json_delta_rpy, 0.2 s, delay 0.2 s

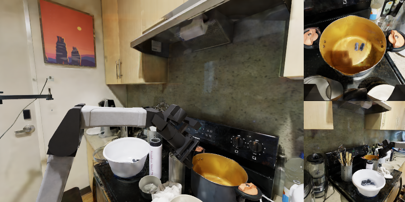R 443 -226 206, 62 -36 -70, -50 -87 0, 38. Camera 11 -435 517, 73 67 -12, 67 -74 0

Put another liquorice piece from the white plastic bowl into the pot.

{"arm": {"position": {"x": 1.8, "y": -0.9, "z": -2.5}, "rotation": {"roll": 0.1, "pitch": 0.1, "yaw": 0.2}, "grip": 0.00}}
